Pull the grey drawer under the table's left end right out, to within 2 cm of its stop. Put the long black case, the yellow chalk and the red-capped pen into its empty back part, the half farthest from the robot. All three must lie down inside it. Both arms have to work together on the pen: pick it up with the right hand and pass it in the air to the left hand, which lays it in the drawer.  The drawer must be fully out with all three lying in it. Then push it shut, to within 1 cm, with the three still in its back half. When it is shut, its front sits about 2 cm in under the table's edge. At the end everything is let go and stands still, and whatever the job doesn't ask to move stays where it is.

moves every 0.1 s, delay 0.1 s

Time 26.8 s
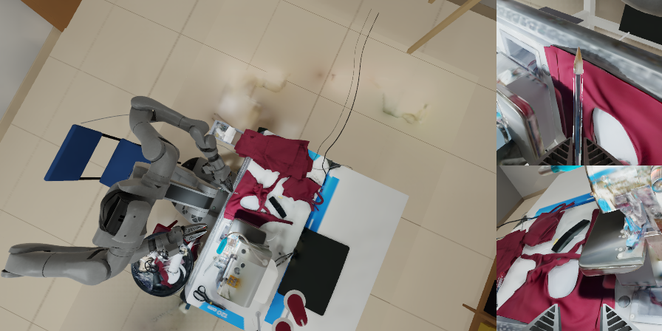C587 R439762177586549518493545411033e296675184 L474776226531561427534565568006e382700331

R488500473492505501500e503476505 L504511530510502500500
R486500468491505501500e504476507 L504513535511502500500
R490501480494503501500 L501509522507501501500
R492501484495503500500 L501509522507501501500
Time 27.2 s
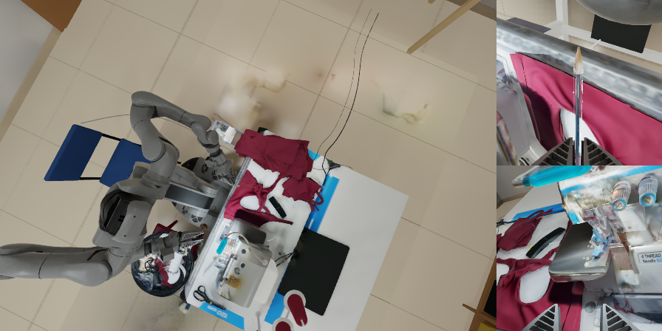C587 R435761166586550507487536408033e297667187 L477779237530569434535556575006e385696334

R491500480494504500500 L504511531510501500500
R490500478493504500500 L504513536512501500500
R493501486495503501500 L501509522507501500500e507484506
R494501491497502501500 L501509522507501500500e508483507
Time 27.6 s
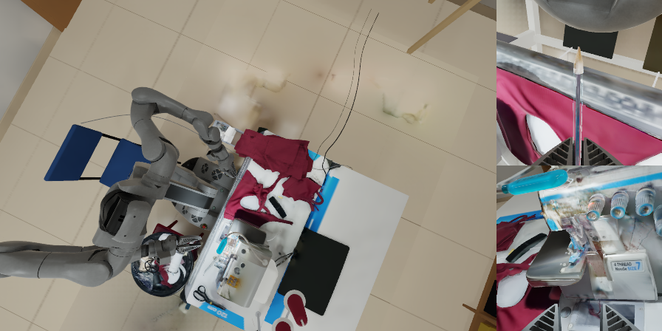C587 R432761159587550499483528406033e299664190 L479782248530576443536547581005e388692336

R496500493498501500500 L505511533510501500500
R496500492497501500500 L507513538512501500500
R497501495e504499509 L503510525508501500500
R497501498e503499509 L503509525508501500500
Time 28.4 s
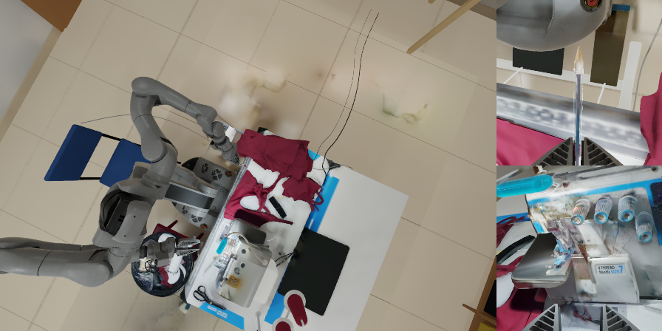C587 R431760155586550495480524405033e300662193 L483789269529587461539527588005e394681340

R499501501 L506510533511501499500
L506512538512501500500e514485504
L504508525508501500500e512485503
Re502501507 L504508526508501500500
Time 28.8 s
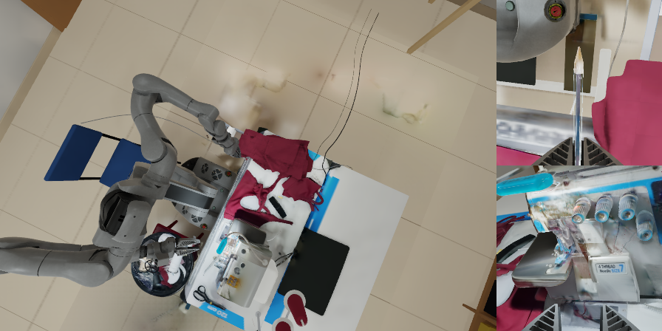C587 R431761155586550495480524405033e300662193 L486792280529591471540515590005e397678341

Re503501507 L507510534510501499500
L507512539512501499500
L503508526508501500500
L503509525508501500500e513490502
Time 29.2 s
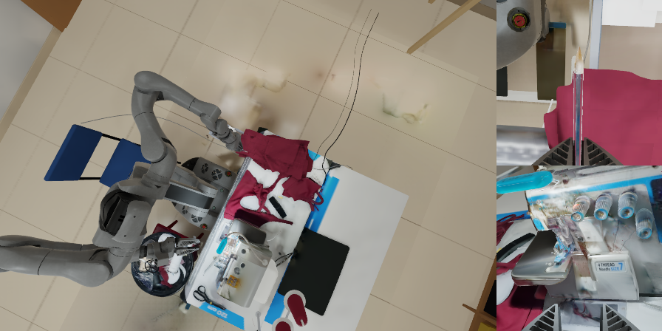C587 R430761155586551495480524405033e301663195 L489795293530594483541503591005e402675342

L506511533511501500500e517489503
L507512538513502500500
L504508523508502500500
L503514520509501501500
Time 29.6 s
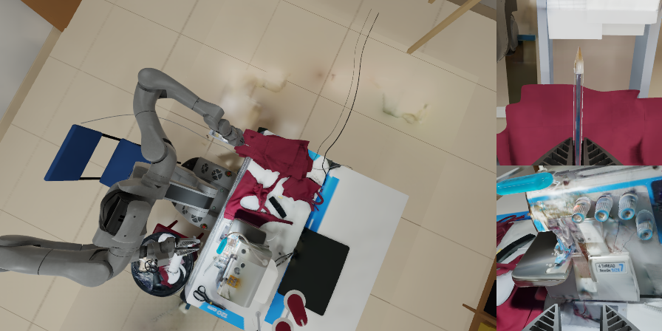C587 R430761155586550495480524405033e301663195 L491799303530595494542492590005e407673342

Re503502507 L505521527513501502500
Re503502507 L506517521511502502500e530501501
L506522513510502503500e540504499
L504531511512502504500
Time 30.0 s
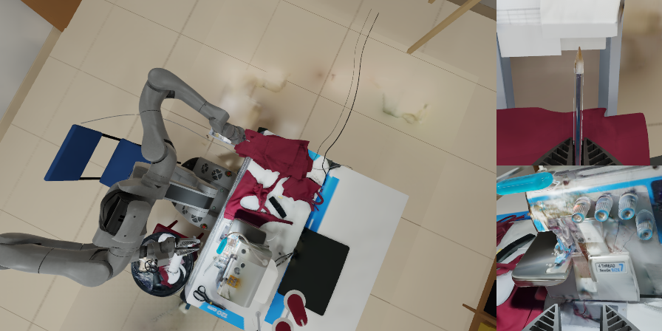C587 R430761155586550495480524405033e301663196 L493806312528596508544480588005e417675343

L512530507512503503500
L519525502510502501500
L522515497504501496500
L523507494498501492500
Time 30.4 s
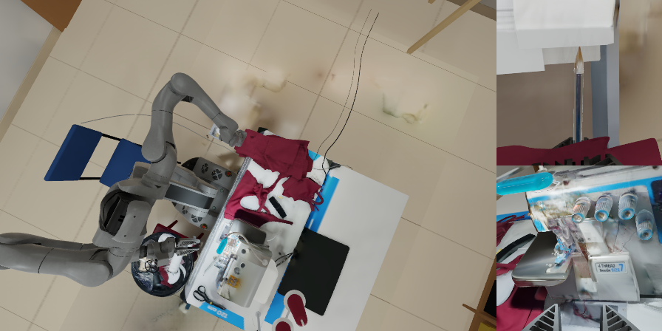C587 R430761155586550495480524405033e301663196 L495818314524595521546470583005e434679340

L514505498496501490500
L505504499495500489500
L499504500496499491500
Re503502506 L498503501497499494500
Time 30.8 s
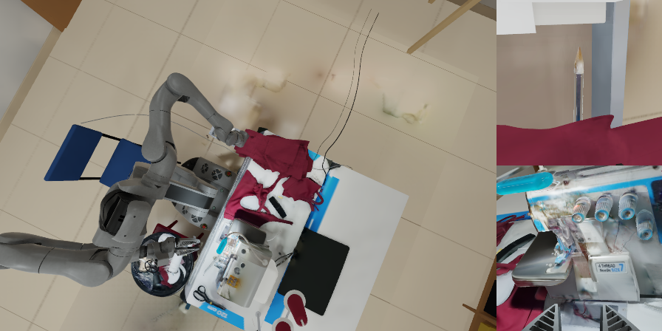C587 R430761155586550495480524405033e302663197 L501820313537592516543468585005e430681341

Re503502506 L499501501499500497514
L499500502500500499511
L500499501500500499506
hold
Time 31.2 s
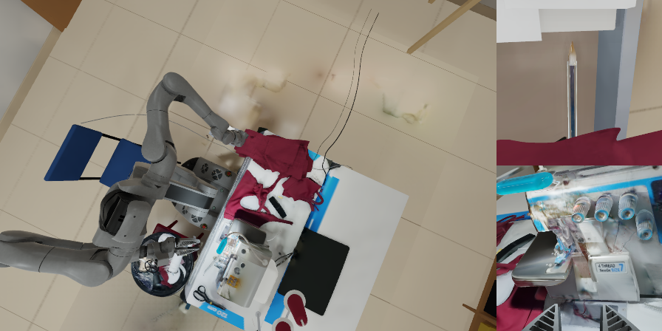C587 R430761155586550495480524405033e302664198 L500821313540591514541469586015e426681342

hold
hold
L498497499499501499500
L497493498497501499500
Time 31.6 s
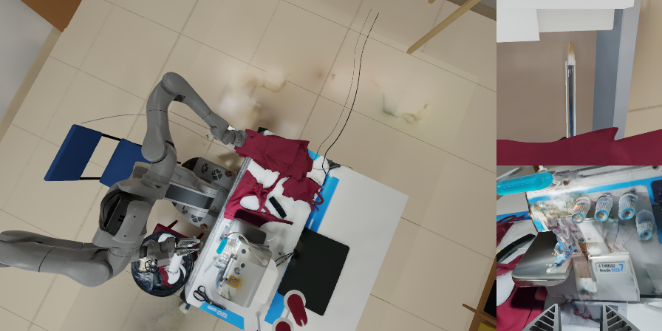C587 R430761155586550495480524405033e302664198 L500820313541590513541469586015e425680342

L494487498495500498500
L492485498494499497500
L491487499495499497500
L494493501
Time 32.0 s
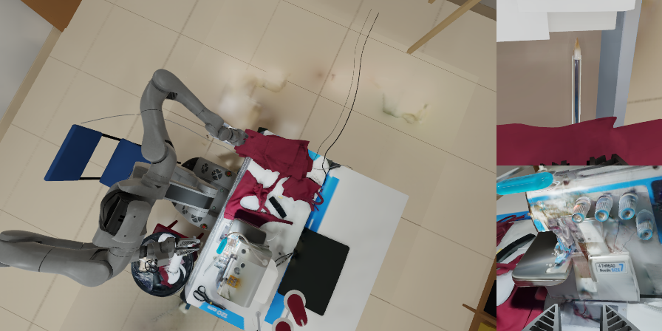C587 R430761155586550495480524405033e302664198 L499815311544589507541473587015e418677343

L496494500498500499500
L498492499497500499500
L497493500497500499500
L497494500498500498500
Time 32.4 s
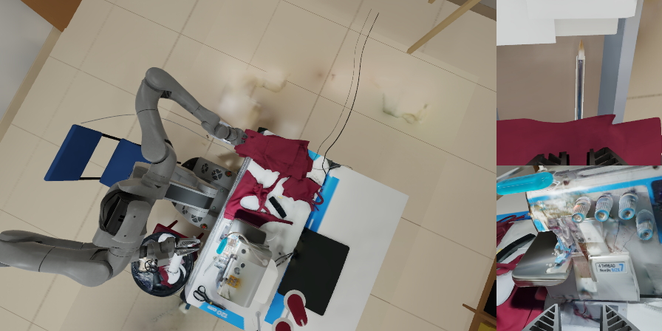C587 R430761155586550495480524405033e302664198 L497813311546589503540476588015e413674343

Re502501506 L497495500
Re503502506 L497495499498499499500
L498495499
L499495500498500499500
